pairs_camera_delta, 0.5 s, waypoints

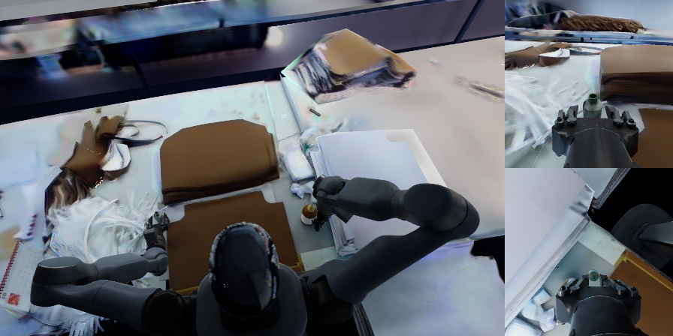R 266 241 1184, 3 57 82, -70 60 -39, 21. L -441 222 1374, -24 -44 87, 96 -24 14, 58. Camera 1284, -3 -56 -83

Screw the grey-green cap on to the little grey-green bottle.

R: position x=+0 y=+0 z=+0 grip=-21 | L: position x=+0 y=-2 z=+0 rotation rx=+0.0 ry=+0.0 rz=+0.1 grip=-58
